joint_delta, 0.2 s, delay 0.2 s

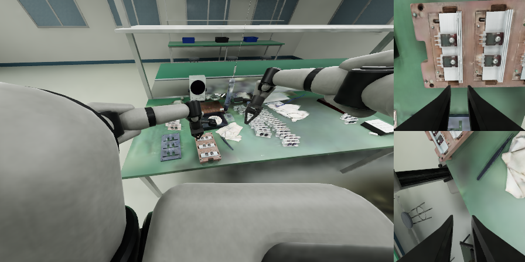R joints -77 30 -74 -53 22 38 -99, 504 -207 182, -47 34 -82, 75 -34 -57, 23. L joints -54 31 -66 -102 4 63 -52, 491 51 80, 4 -13 -99, -99 -15 -2, 21. Torso joints 572. Base. Camera 62 59 567, 70 0 -72, 0 -100 0

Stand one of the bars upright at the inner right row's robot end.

R500500500500500500500502 L514485508511504517510499 B500500500
